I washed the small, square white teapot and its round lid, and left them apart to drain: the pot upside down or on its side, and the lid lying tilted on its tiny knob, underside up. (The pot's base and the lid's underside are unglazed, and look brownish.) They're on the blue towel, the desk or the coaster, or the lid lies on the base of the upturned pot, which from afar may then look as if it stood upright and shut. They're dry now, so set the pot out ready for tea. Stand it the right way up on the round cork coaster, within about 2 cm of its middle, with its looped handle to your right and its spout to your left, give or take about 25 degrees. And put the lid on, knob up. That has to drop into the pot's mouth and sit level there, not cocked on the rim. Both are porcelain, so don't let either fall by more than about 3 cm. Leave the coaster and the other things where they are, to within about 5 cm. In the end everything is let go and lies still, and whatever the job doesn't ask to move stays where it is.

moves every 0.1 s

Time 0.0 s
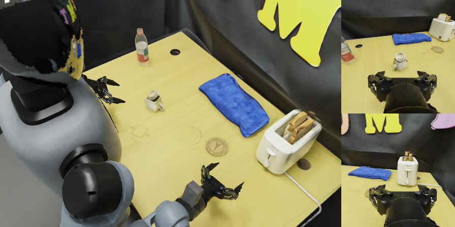C550 R554723375569529566569498428103e430697269 L452724468576559526533500406104e342687376

L513502506501505502484
L526504511502510504484
L532504515504514505465e490507575
L528505513503514506474e491500573
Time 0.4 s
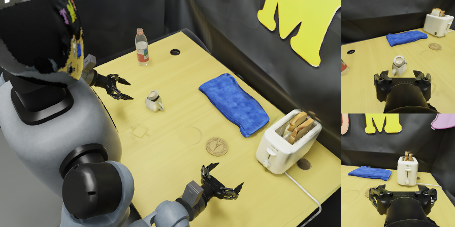C550 R554723375569529566569498428103e430697269 L461725472576563518519505402076e340689394

L519505510502510505483
L516503507502509504478
L514504506502510504482
L513503507502509504487e498487544
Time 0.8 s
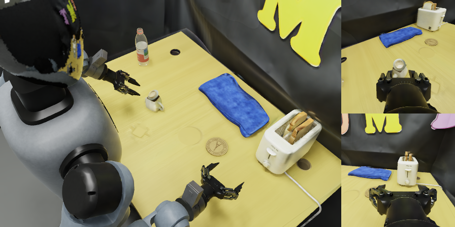C550 R554723375569529566569498428103e430697269 L468726475574567509504509400051e340688414

L509504506502507504500e497486537
L507503504502506503500
L506502502501506502500
L505502502501506503500e499487525
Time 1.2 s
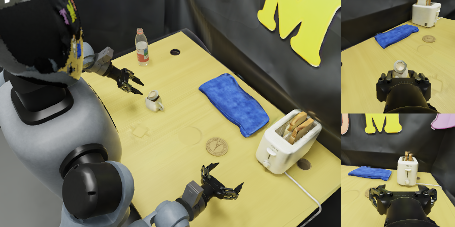C550 R554723375569529566569498428103e430697269 L471727477572570504495512401049e340684426

L505502503501505503500e499484526
L505502503501505502500
L505502502501505502500
L503502501501504502500
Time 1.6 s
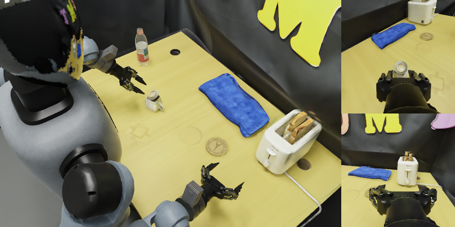C550 R554723375569529566569498428103e430697269 L473727478570572501487513402049e340679434

Le499490510
Le498493505
L499502500
hold
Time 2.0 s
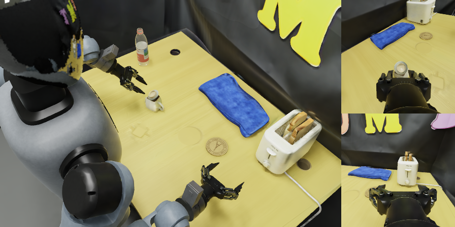C550 R554723375569529566569498428103e430697269 L474727478569572500486514402049e340677436

hold
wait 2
L506506499501499501500
L511511499503498501500
L512511498503498501500
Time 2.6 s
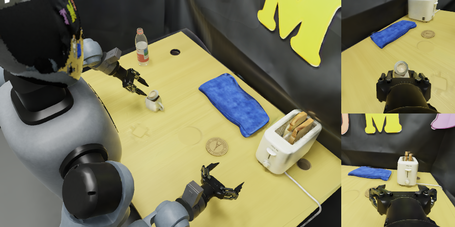C550 R554723375569529566569498428103e430697269 L476731478568573503488516402049e341678437

L510508497502499501500e503496509
L508505498502499500500e501492511
L504503499
L503503498
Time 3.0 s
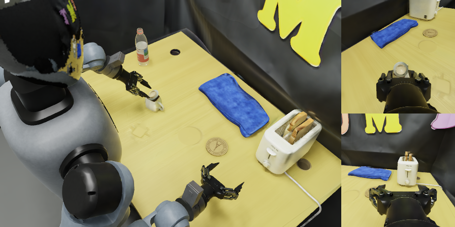C550 R554723375569529566569498428103e430697269 L479733477568573506489517402049e342677440

L504503500
L505504501e501491512
L504504502e501488514
L503505501
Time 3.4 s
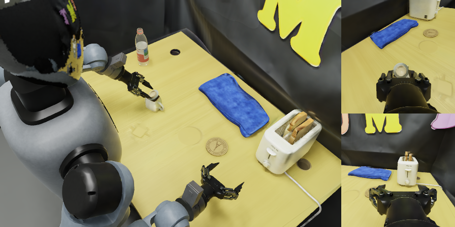C550 R554723375569529566569498428103e430697269 L480734477568573506489518402049e343675443

L503505500
L502501501501500500460
L500500502501500500460e500493506
L500499501500500500462e499493506
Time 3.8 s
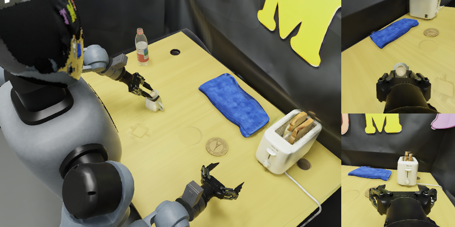C550 R554723375569529566569498428103e430697269 L481735478568573506489518402036e343674444

L500500500500500501466
L500500500500500501466
L501499500500500500466
hold
hold
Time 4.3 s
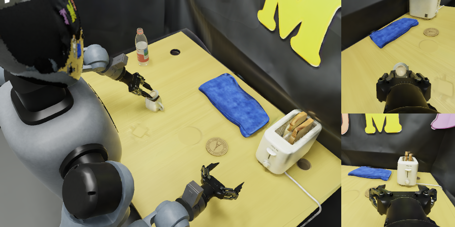C550 R554723375569529566569498428103e430697269 L481735478568574506489518402036e343673445

hold
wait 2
L500489500
L500477499
L511480488
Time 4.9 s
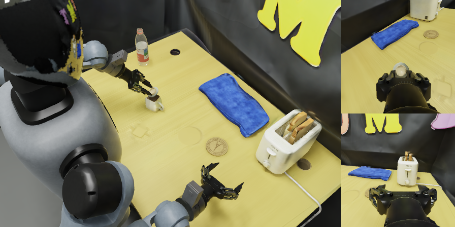C550 R554723375569529566569498428103e430697269 L481730477567574506490518402036e343672447

L521491476e508486522
L522496473499501499490e509476530
L519501477
L521508474499502500490
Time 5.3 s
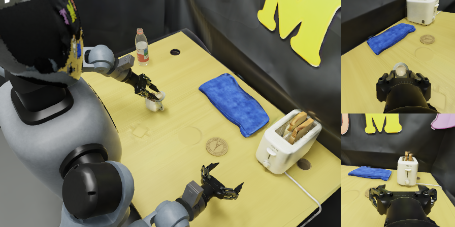C550 R554723375569529566569498428103e430697269 L490730467568573505489517402036e348667456

L524510471e522496524
L515505484e515489521
L514508485
L518515482499501500490
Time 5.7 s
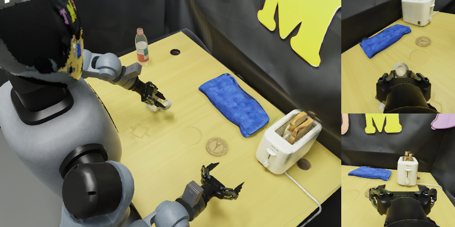C550 R554723375569529566569498428103e430697269 L497734459568573504488516402036e355667462

L521519475
L513510489
L506514494499501499490
L504519498e506500504
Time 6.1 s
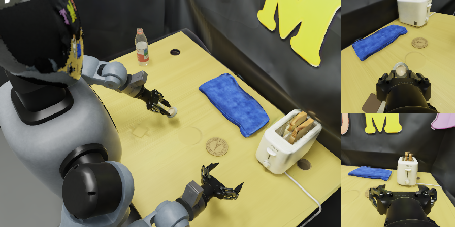C550 R554723375569529566569498428103e430697269 L501740454569573502487515402036e360671463

L502523496498500501490e508500506
L503517499
L503513501
L502508499
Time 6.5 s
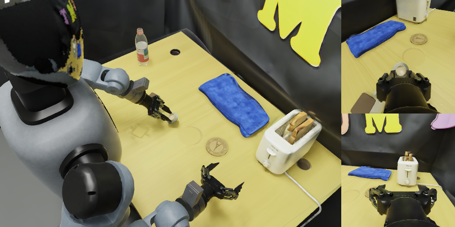C550 R554723375569529566569498428103e430697269 L502746452568573501487513402036e362672464

L501507501499500499490e504493507
L501507502e504490509
L498508504
L500506501
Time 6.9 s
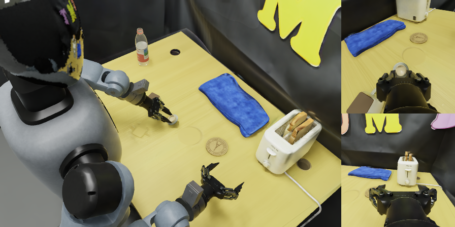C550 R554723375569529566569498428103e430697269 L502749452569573500487512402036e363670466

L500506501
L501507501e505497505
L501506501e505495506
L500503502
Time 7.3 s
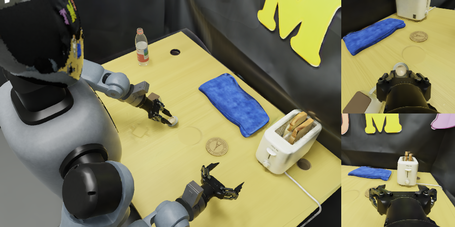C550 R554723375569529566569498428103e430697269 L502751452569573500487512402036e364670467

hold
hold
hold
L500500501500500500514
L500500501500500500514
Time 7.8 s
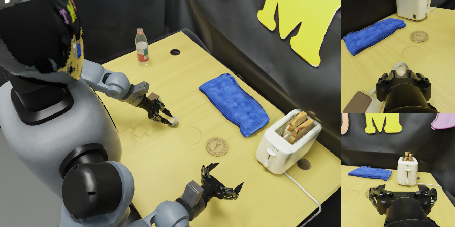C550 R554723375569529566569498428103e430697269 L502751452569573500487513402040e365669468

L500500501500501500512
hold
hold
hold
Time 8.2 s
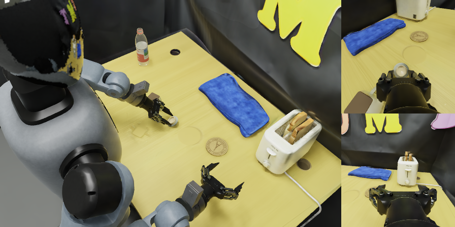C550 R554723375569529566569498428103e430697269 L502751453569573500486513402047e364668468

hold
L491491499
L482481499
L474472504500502500505
L469469508499504500505
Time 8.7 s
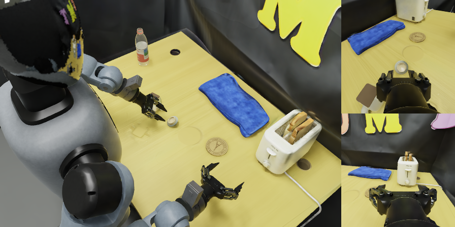C550 R554723375569529566569498428103e430697269 L494743455568573498485512402050e359656470

L471477518499506500514
L475487522498507500512
L478493526498506501508
L480496531499506501516
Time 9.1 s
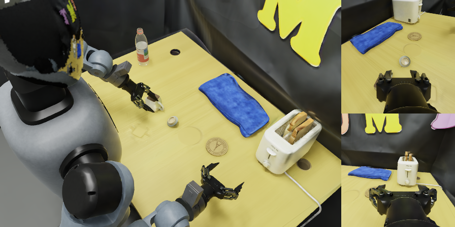C550 R554723375569529566569498428103e430697269 L485737462568573489474509404064e356635472

L481496533498508500514
L481498534499508501510
L483498534499508501517
L487497528498508500515
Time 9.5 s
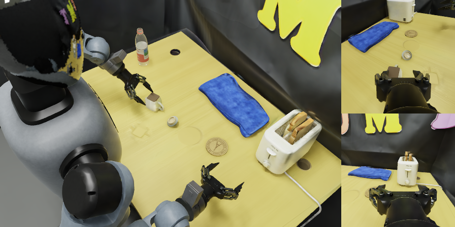C550 R554723375569529566569498428103e430697269 L477736473565572477462505408083e355630471

L489498527499507500511
L492499521499506500500
L496499514
L497499511499503500500
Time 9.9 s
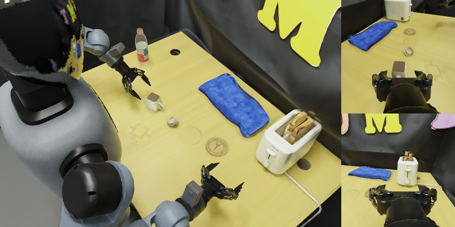C550 R554723375569529566569498428103e430697269 L474736479563572471455503411089e356632472

L496498508498505500500
L497498511499505499500
L497499510500504499500
L498499508499503500500
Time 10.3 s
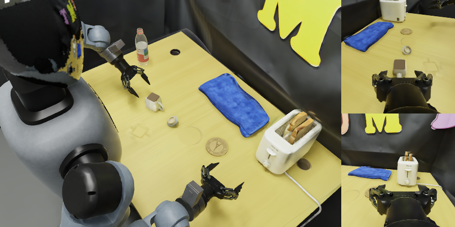C550 R554723375569529566569498428103e430697269 L472735482561572465448502414089e356637472

L498499507499503500500
L499498507500503500500
L498499507499503500500
L500498505
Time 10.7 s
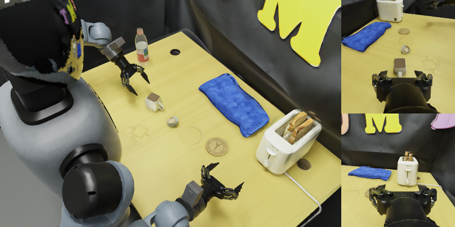C550 R554723375569529566569498428103e430697269 L471735484559571461445500417089e357640472

L500500504
hold
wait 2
L508509494499499499500
L514516490
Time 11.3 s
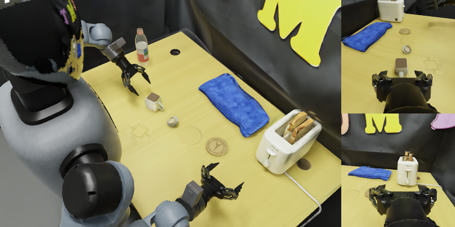C550 R554723375569529566569498428103e430697269 L473737483559571461445501416089e357643472

L514518489498499500500
L512513493498499500500
L510510495
L508509495499499500500
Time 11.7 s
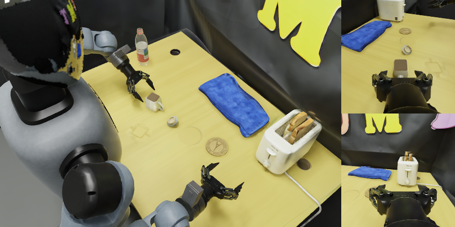C550 R554723375569529566569498428103e430697269 L478743480560570460446499416089e359651472

L507508497
L505507498
L503503499
L502503499
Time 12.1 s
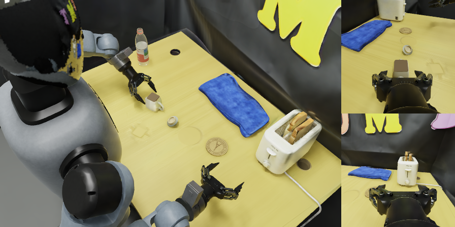C550 R554723375569529566569498428103e430697269 L480745479560569460446498416089e360654472

L503504498
L504505497
L504504498
L503503499
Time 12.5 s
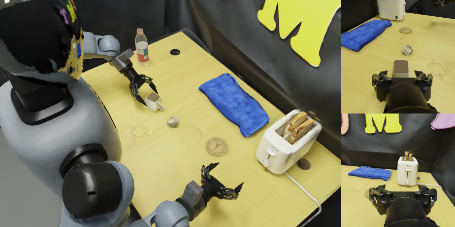C550 R554723375569529566569498428103e430697269 L481746478560569460446498416089e361655471

L502502500500499500460
L501501500500499500460
L500501500499500500460
L500500499499500500460
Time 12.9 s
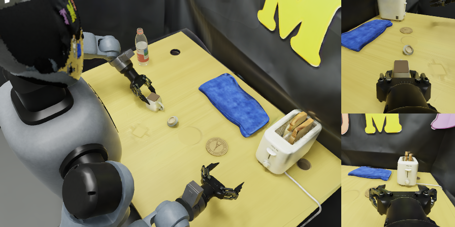C550 R554723375569529566569498428103e430697269 L481746478560569461447498415058e361656471

L500501499500500500460
L500501499500500500460
L499500499500500500460
hold
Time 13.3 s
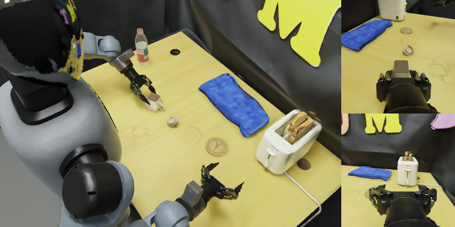C550 R554723375569529566569498428103e431698269 L481746478561569461447498415058e361656471

hold
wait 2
R495495512499493504500 L500488500
R490490525498487507500 L500476500501501498490
R491482529499485506500e549507482 L506466496506504492490
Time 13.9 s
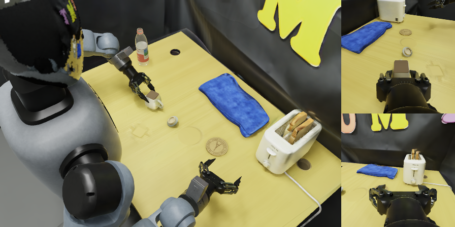C550 R552721381559535573577502436103e438699267 L481741478562569461446501416058e360652472

R490483528499484507500e553506483 L510464491509506488490
R493490519498488505500 L508474488506506491490
R495488517499489504494 L512480483506506492490
R492491519499487507494 L519482478509506489490
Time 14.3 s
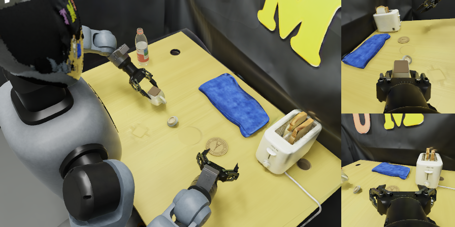C550 R547718389540541582587509452101e455701263 L485731473568564464441518421058e357644472

R497491515499490505495e545498491 L516484479507505491490
R497492514498489505500e553492488 L516487477506506490490
R493494517497485507500 L520487476509507487490
R497493513499489505500 L514490480506505491490
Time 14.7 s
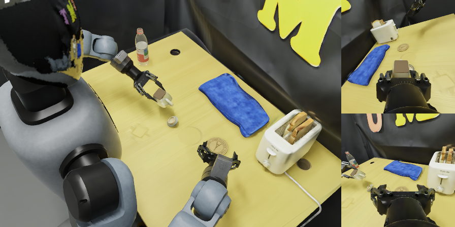C550 R545714396522545586593517467098e477697259 L492727465574557465439535429058e357643471

R498496511498489505495e557474486 L514491479506506491490
R491497516498485509495e571463487 L519490478509507488490e500516497
R500495514496484507494 L522489472510508486490
R497496514497483508500 L521489474510508485490
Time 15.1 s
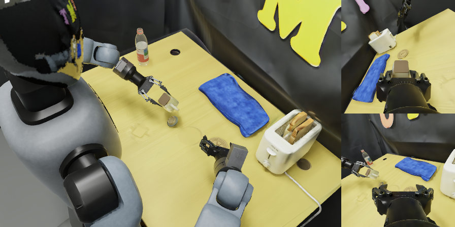C550 R541711402497549587595527488092e502686256 L498724456579550464439554442058e357649470

R497495514497483509500e560466512 L519489476510508485490
R498496512497483509500e557465517 L518490477510508485490
R501496510497483509500 L517491478510508486490
R500497511497483509500 L517492480510508486490
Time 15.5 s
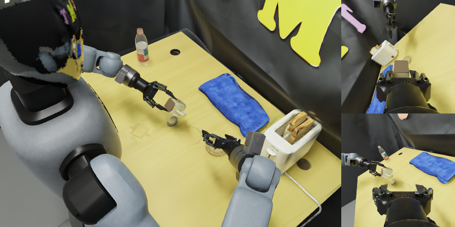C550 R537709407468549581591541511091e522675264 L505721446583539461446574459058e358658469

R502497511497484509500e540479533 L516492482510508485490
R501496510497484509500 L515492484510507485490
R502496509497484509500 L514493487510507486490
R501497509498483510500 L513493486510508486490e507529490
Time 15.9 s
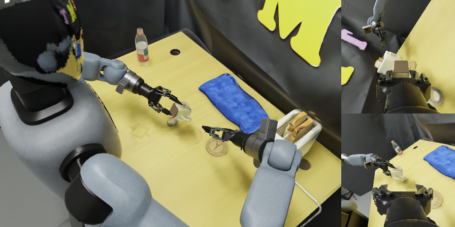C550 R535707410442546568579553531091e536669279 L510719438585528455459589478058e361667466

R502498508497483510500 L513494489510507485490e508528490
R502498508497484509500e525483549 L513493490510507485490
R504498506499492505500e517480528 L511495491510507486490
R506501501 L512493491510507485490
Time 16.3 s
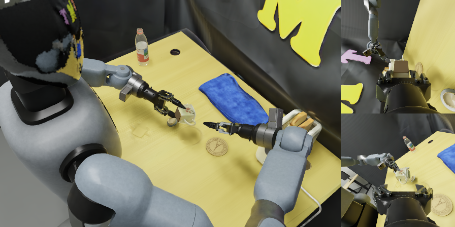C550 R534706413427540555566561543091e544664294 L514717433584517449478597496058e365677463

R504503498 L511494492510507486490
R502502500 L511494493510507486490e517508504
Re506484501 L510494494510507485490e518503509
Re507480501 L509496494511507486490
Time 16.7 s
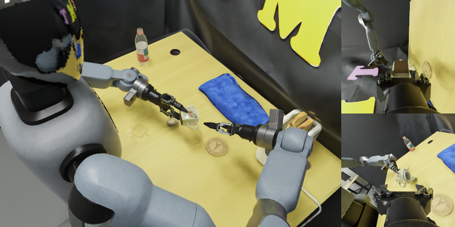C550 R535706413427540556566561543091e545661294 L517716428581509441498599513058e371682463

R503502498 L509496495511507486490
L509495494510508485490
L509495496510507486490e522499511
Re507481502 L508496497510507486490e522495514
